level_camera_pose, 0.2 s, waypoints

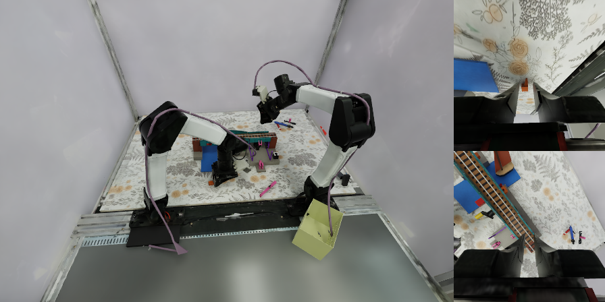R 172 518 770, -54 70 47, 52 -16 84, 20. L -44 685 532, -1 100 -1, 23 0 -97, 35. Camera 707, 0 69 73, 100 0 0
R543630442446570547552484584020 L489671383499600499523500403035

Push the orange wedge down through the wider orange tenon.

R543630442446570547552484584021 L489673383499600500523500403036
